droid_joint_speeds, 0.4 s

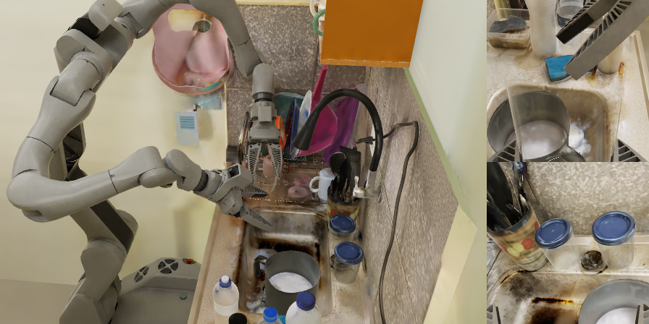R joints -78 -62 27 -131 99 -49 -22, 504 -246 357, 68 36 -64, 23 -93 -28, 104. L joints -77 -15 -175 -107 -137 -51 -36, 490 -95 366, 9 -76 -64, -99 -12 0, 70. Camera 553 -1302 1246, -9 82 -56, 99 11 0

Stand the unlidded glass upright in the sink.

[-0.40, 0.57, 0.59, -0.50, 0.04, -0.03, 0.26, 0.04, 0.00, 0.00, 0.00, 0.00, 0.00, 0.00, 0.00, 0.76]
